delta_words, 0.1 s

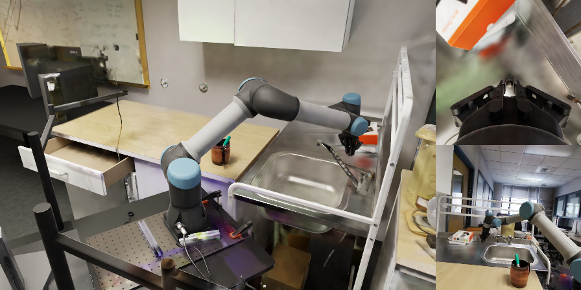R 649 709 1388, 19 98 11, 49 1 -87, 17. Camera 748, 0 44 90, 100 0 0

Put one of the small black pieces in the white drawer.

R right 1 up 13 away 1 tipright 1 close 16
